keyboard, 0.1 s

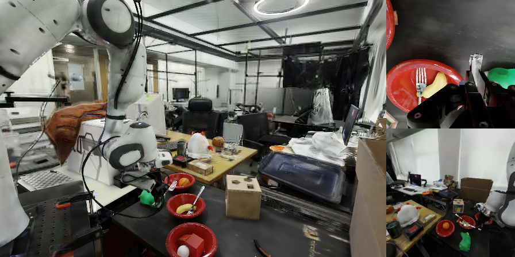R -146 460 710, 10 97 21, -88 -1 47, 13. Camera 564, 0 21 98, 100 -1 0

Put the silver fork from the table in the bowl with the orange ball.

> r1 w3 x13
